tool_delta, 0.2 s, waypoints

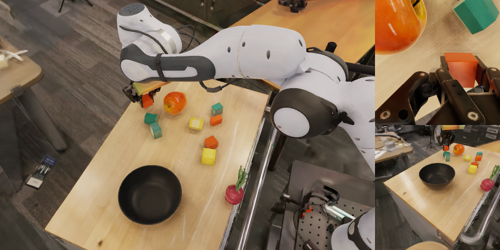R -141 780 681, 1 100 -3, -84 0 -55, 37. Camera 817, 0 80 60, 100 0 0

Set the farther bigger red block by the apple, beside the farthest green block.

R485495518500497499464
